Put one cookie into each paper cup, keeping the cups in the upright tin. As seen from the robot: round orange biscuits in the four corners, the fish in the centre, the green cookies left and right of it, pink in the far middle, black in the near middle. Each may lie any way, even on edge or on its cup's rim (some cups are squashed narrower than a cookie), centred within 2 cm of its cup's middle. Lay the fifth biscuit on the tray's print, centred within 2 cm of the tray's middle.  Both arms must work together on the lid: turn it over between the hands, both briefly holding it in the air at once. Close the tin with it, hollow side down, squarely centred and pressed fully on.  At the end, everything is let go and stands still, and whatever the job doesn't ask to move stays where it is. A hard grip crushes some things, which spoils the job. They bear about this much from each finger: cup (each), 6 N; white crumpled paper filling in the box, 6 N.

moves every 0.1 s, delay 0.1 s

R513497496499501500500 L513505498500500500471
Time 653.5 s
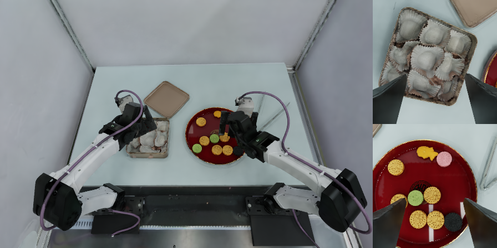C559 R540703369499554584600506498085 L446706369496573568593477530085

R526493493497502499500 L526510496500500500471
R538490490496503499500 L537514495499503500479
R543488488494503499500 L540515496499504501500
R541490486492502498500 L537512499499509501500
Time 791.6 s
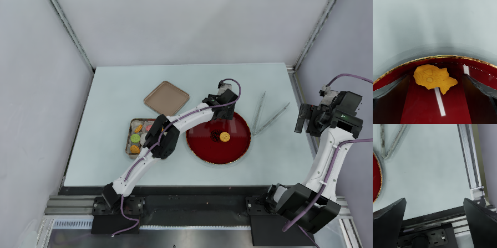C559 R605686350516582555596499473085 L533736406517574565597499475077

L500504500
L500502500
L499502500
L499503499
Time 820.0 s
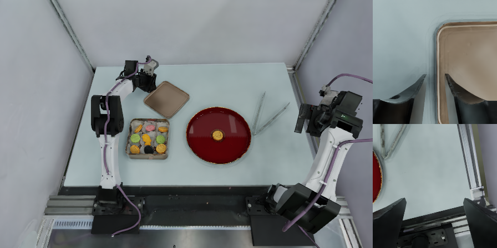C559 R605686350516582555596499473085 L449732447547564560578501437026

L500522500
L501522499
L501522499
L501521498
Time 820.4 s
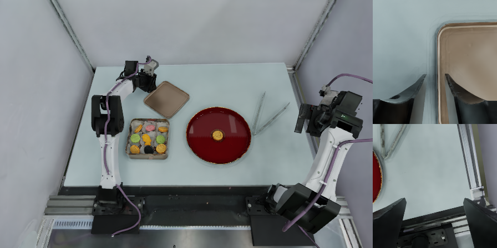C559 R605686350516582555596499473085 L449733448547564561578502437026

L500515497
L500507498
hold
hold
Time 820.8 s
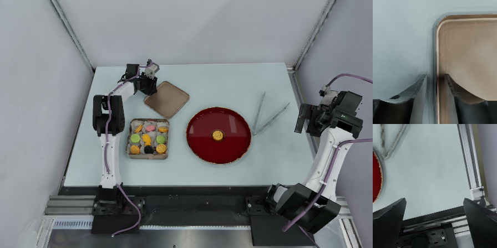C559 R605686350516582555596499473085 L449738447547565559578500437026

hold
hold
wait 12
L501499500500500500474
L501499500500500500474
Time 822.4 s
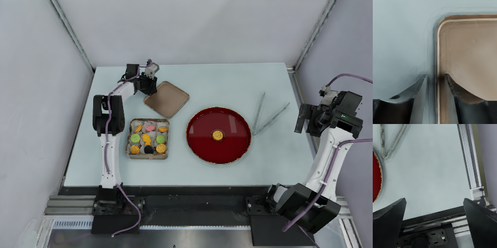C559 R605686350516582555596499473085 L449738447547565560578501438021

L501499500500500500485
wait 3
L500484502503500500499
L501470504506500499499
R494500506502497503461 L501456506508500499499
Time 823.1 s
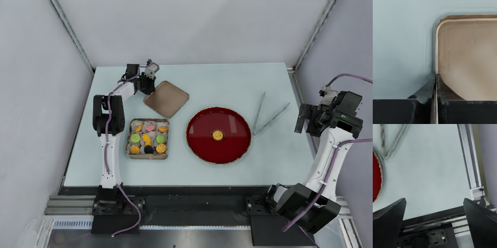C559 R605686350516582555596499473085 L449738447547565560578500438002

R487501511504494505461 L501443508511500499499
R481501516506491508473 L505432509514502499499
R476502520508488509500 L508428507515503499499
R475503522508488510500 L517432502515506500499
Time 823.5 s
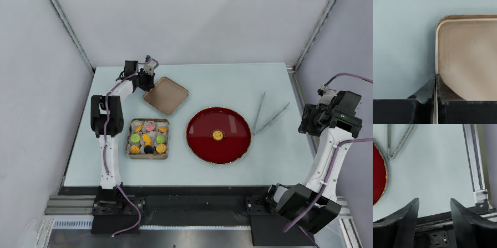C559 R603686352511581557597503477046 L449729449547562564579504438002

R473503522508487511500 L524440497514509501499
R472501521509487511500 L531448493513512502499
R472501520509487512500 L535453491513514502499
R471500519509487512500 L536455488513515502499
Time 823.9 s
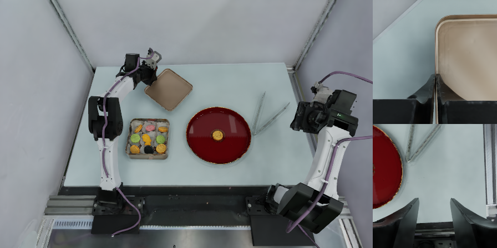C559 R596686357498578563599512488046 L456715448550556566574511434002

R470498518509487512500 L537456486514516502499
R469498518509487512500 L537454485514517502499
R469498516508487513500 L538452485515518502499
R469497515508487513500 L539452484516518501499
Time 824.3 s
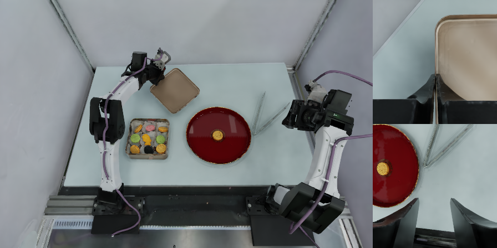C559 R589686361484572567598521501046 L466709443556553563565519426002

R469496513507487513500 L539455481515518501499
R468496512507487513500 L538457479515518501499
R468496510507486513500 L538456480516518501499
R468496509507486513500 L537456478516518500499
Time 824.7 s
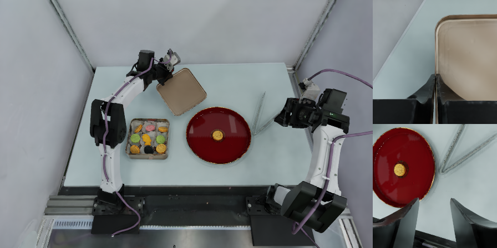C559 R582685364470566569595530513046 L478701437564550559553527420002

R469495507507486513500 L537455478517518500499
R468494506507486513500 L537454477517518499499
R468493505507486514500 L536454476518518499499
R468492503506486514500 L535454475518518499499
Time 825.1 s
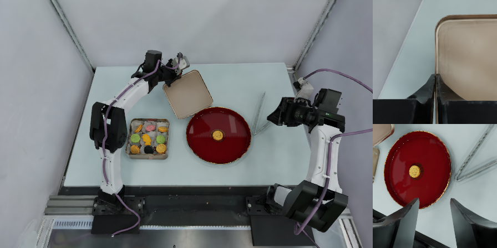C559 R574684366456558568589538525046 L488695430571546553540536415002

R469492502506485514500 L535454474518518498499
R469492500506485514500 L534454473518518498499
R470492499506485514500 L533455472518518498499
R470492497505485514500 L532456470518518498499
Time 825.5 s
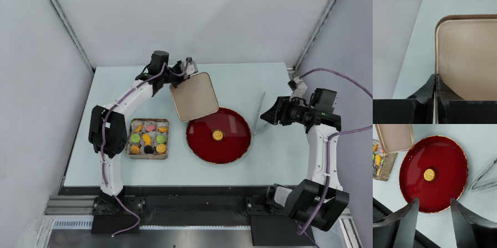C559 R567682367443550566582544537046 L498688422578542546526545415002

R470490496505485513500 L531456470518517497499
R470490495505484513500 L530457468518517497499
R471491493505484514500 L529456468518517496499
R472491491504484514500 L529457466518517496499
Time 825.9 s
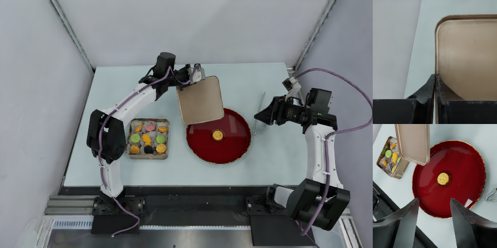C559 R560680366431541560572549549046 L507682413584539539514554417002

R473491490504484514500 L528457466518517496499
R474490489504484514500 L526458464518517496499
R474490488504484514500 L525458464518517495499
R477490487503485513500 L522461465517517495499
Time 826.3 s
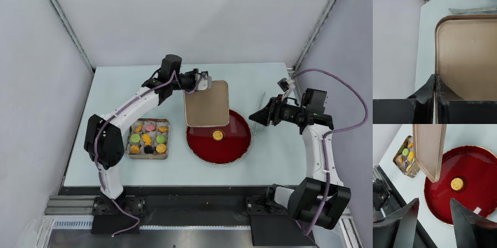C559 R554678364421531553561553559046 L516675402589535530502563422002

R479491487502486512500 L519462469516515495499
R482491488502487511500 L516466473515513495499
R487494490501490509500 L510472481512510495499
R491497492500492507500 L508475484511509495499
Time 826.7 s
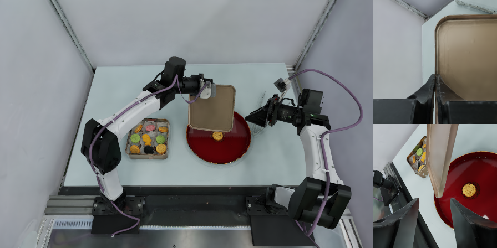C559 R549676362414523545550555566046 L521669394592531523494570429002

R494498494499495505500 L507475486510508495499
R494499495499496505500 L507475486510507495499
R495499495499496504500 L508474485509507495499
R495499495499496504500 L507474486509507495499
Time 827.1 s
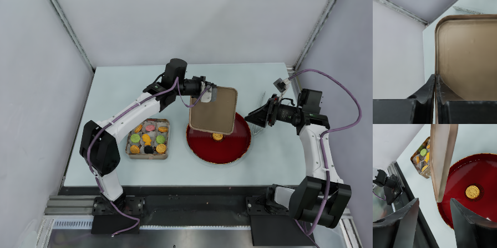C559 R548675362412521543547556568046 L523668390593530520491572432002

R496499495499496503500 L506475488509507495499
R497500497499497502500 L505476488509507495499
R498501498 L505477488508506495499
R499501498 L505478489508506495499
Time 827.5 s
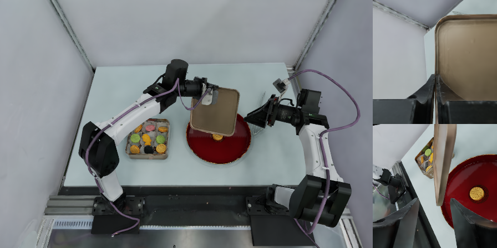C559 R547675361411519541543558569046 L524666388594529518489574434002

L504478492507505495499
L502479495507504495499
L502480496506504495499
L501480496506504495499
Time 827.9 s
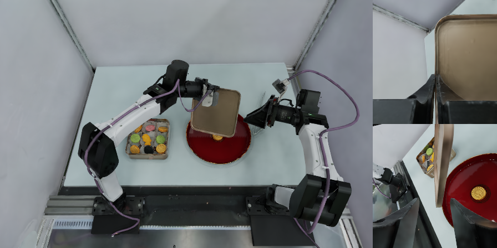C559 R547675361410519540543558569046 L525666386594529517489575435002

L501480496506504495499
L501482496505503496499
L500486498504502497499
L500493500
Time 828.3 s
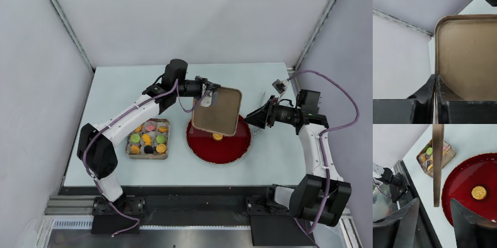C559 R547676360410519540542559569046 L525662385596525515489578438002

L500499502
L500502503
L500502503
L500502503
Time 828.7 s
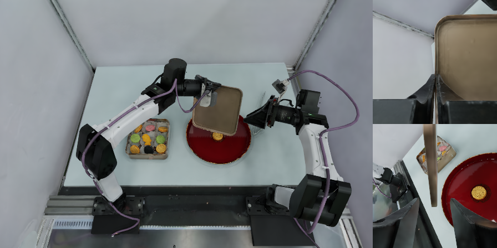C559 R547675360410519540543559569046 L525660385596523514490579440002

L499502503
L499502503
L500502502
L500502502
L500502502
L500502502
L500502501
L501502501
L500502502
L500502502
L500502501
hold
R494500505499501500500 L501502501
R488500509 L500502501
R484502511 L500502501
R484505510
R487507509
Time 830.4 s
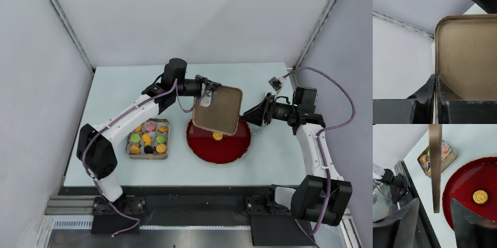C559 R543674362409519538541559570046 L525660385596523514490579440002

R492505508499503500500
R493505507500503500500
R494506506
R492508505
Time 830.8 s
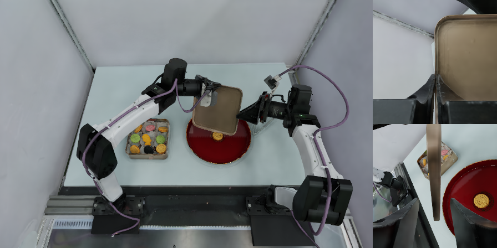C559 R541675364410518539542559569046 L525660385596523514490579440002

R491507505
R491507505
R494507504
R497508503
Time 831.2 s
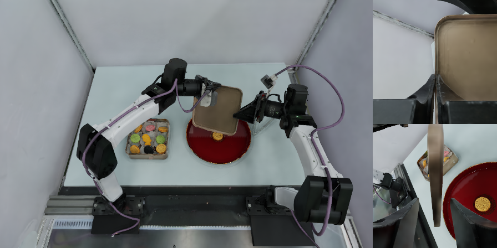C559 R538675365410518539542559570046 L525660385596523514490579440002

R499508503
R500508502499502500460
R500506501499501500460
R500503501500501500467
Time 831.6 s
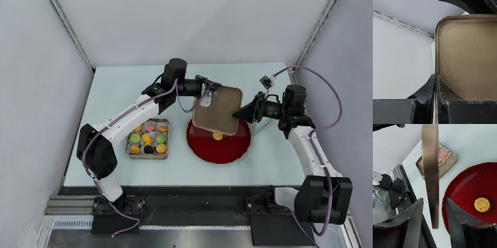C559 R537676366410518540543559569023 L525660385596524514490579440002

R500501501499501500488
R500501500499501500488
R500501500499501500488
hold
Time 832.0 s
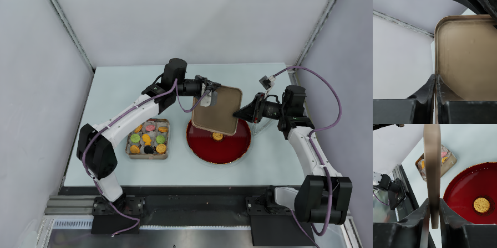C559 R537677366410518540543559569012 L525661385596524515490579440002

hold
hold
hold
L500498500500500500525
L500498500500500500525
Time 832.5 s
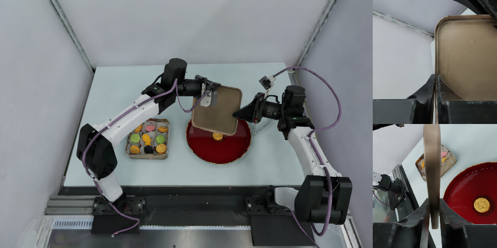C559 R537677366410518540543559568012 L525661385596524515489579439003

L489492493500500500521
R500498498 L478485487
R500497498 L466484484499499501500
R500498498 L457485482497498501500
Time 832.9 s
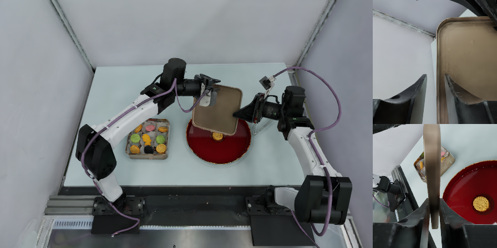C559 R537678366411519542544560567012 L523659385596524515490579440026

R499497498 L454499490493495503500
R499497498 L456516498489493505500
R499497498 L458531505486491507500
R500497499 L458538507483491508500
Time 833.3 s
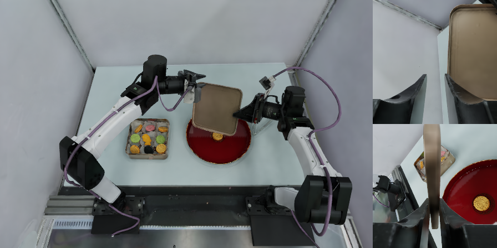C559 R537678366411520542544560566012 L509653385595523522495579440026

R494500502508495496490 L458536505482490507500
R489503505515492492490 L457531502483489506500
R485505509520491489490 L457529498483489505500
R483507512523490488490 L456528497483488504500
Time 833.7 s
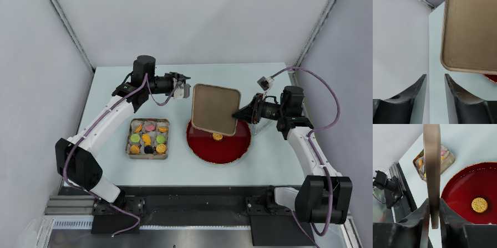C559 R536678366410520538543554573012 L496661390590531530498572430026

R484509515524491487490 L455530497482488504500
R484510518526492486490 L455532496481487504500
R484509520527493486490 L455532494481487503500
R484509520527493487490 L456532491480486503500
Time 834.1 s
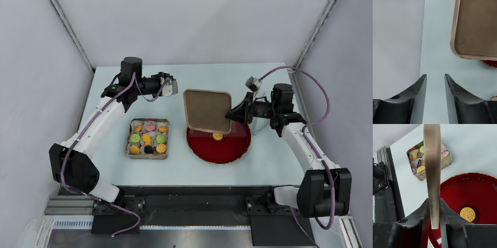C559 R530681367407522531536533587012 L483666393585537537506564423026

R484508520527493487490 L455532489480486502500
R483507520528493487490 L455530487481485502500
R482505520529493488490 L455532485480485502500
R481505519529492488490 L456532483480485501500
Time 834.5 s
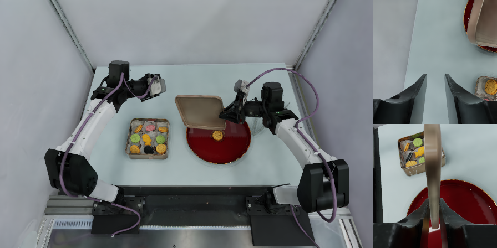C559 R524684369407525526528508596012 L469672393578544544516554417026

R481505519529492489490 L457531481480485501500
R480503520530492489490 L457532478479485500500
R479503519530492490490 L458532475479484500500
R478501519531491490490 L459532473479484499500
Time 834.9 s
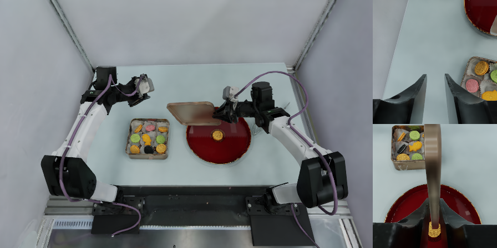C559 R517686370406529520516484597012 L455678391571550549529543414026

R478501519531491491490 L461532470478484498500
R477500518531491491490 L462531468478484498500
R476500516531491492490 L463531466478483497500
R475499515531491492490 L465531463478483496500
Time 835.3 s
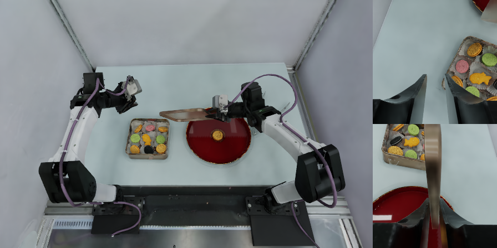C559 R510688372407532516502460592012 L441683387563557553543530415026

R474499515531490493490 L467530460477482496500
R474498515531490493490 L469529458477482495500
R473498514531490494490 L472529456477482494500
R473498512531490494490 L473530453477481493500
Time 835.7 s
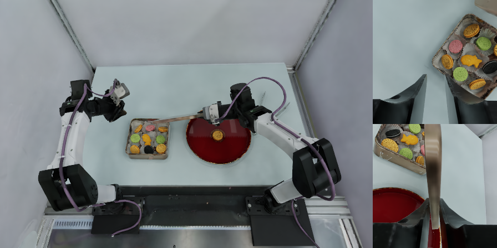C559 R503690372407535511486439578012 L429689379555563555559517421026

R472497510531490494490 L484524462481487494500
R471497509531490495490 L496518472485492495500
R470497508532489495490 L504513481489497496500
R470497507531489496490 L507512484491499497500
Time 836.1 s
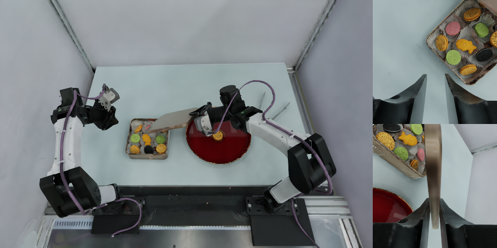C559 R495691371408538506473424558012 L421693373549567555570507429026

R469498506531489496490 L507511485492499497500
R469497505531489497490 L507511486492500497500
R467499504531489498490 L506509487493500498500
R465500503531489498490 L504505492496500499500
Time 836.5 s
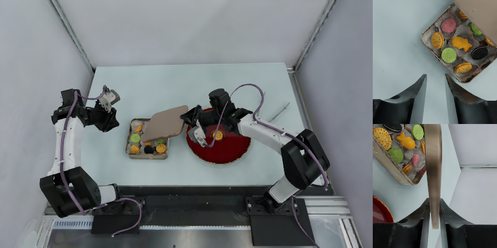C559 R486693368409541502462414533012 L422695370550569552571502429026

R465504505527492501490 L502503495
R467507508522495502490 L501501498
R471507510518498504490
R481503512513500504490
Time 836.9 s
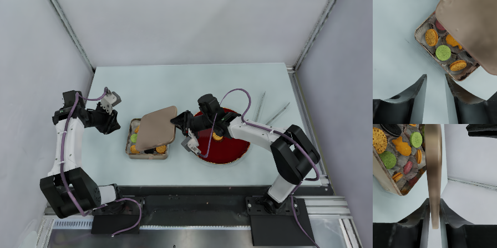C559 R476696366409542499459410510012 L423696368551570550571499429026

R485503511510502505490
R488504510507503505490 L500499502
R488508508505503504490
R488512506503503503490
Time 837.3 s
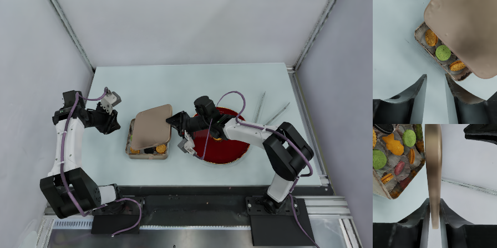C559 R472697368408538500462408502012 L423696368551570550571499429026

R490512506502503503490 L499499502
R491511506501504503490 L499499502
R492510506501504503490 L499499502
R492510505501504503490 L499499502
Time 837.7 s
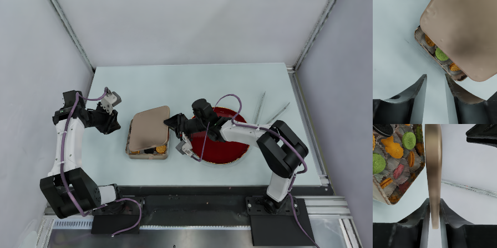C559 R470700368407536500464407501012 L423696368551570550571499429026

R493508505501504502490 L499499502
R496506506500504501490 L499499502
R497504506500504501490
R498504506500504501490
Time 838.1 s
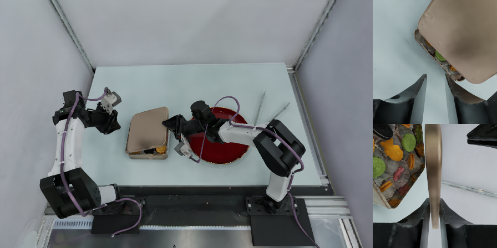C559 R468701367406535500465406501012 L423696368551570550571499429026

R498504506500504501490
R498504506500504501490
R499505505500504500490
R499504503
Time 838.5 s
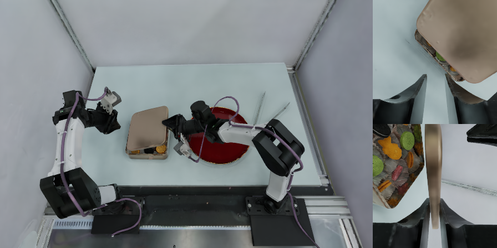C559 R468701368406534502466406501012 L423696368551570550571500429026

R500502501
hold
hold
hold
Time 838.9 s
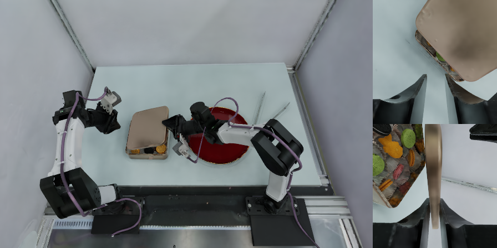C559 R468702369406534504466406502012 L423696369550570550571500429026

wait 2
R494500499501499502490
R488501499502498504490
R483503499501498504490
R481503500501498503490
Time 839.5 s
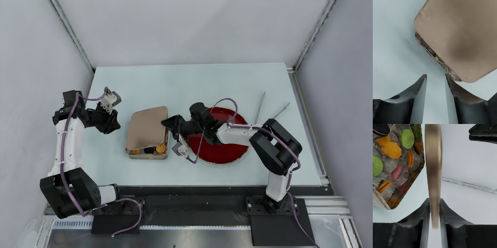C559 R466703369406533503467406501012 L423696369550570550571500429026

R483500501
R484495504502500503490
R487494506503501503490
R491496507503501503490
